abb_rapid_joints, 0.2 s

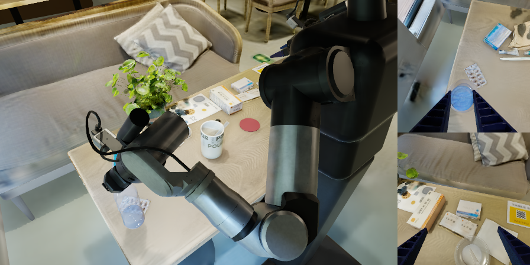R joints 1 -48 -12 -128 -52 59 -84, 439 -304 256, 78 25 -57, 28 -96 -3, 103. L joints 27 36 58 -126 64 84 95, 232 544 250, 60 16 -79, 26 -97 0, 32. Camera -254 653 839, 58 -44 -68, -61 -79 -1
T_ROB_R: MoveAbsJ [1.0,-48.0,-11.9,-127.7,-51.7,59.4,-84.2], vmax, fine, tool0;
T_ROB_R: g_MoveTo 103.4;
T_ROB_L: MoveAbsJ [27.0,35.7,58.5,-126.1,63.7,83.7,94.6], vmax, fine, tool0;
T_ROB_L: g_MoveTo 32.5;

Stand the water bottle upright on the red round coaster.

T_ROB_L: MoveAbsJ [27.0,35.9,58.5,-126.2,63.8,83.8,94.4], vmax, fine, tool0;
T_ROB_L: g_MoveTo 23.0;
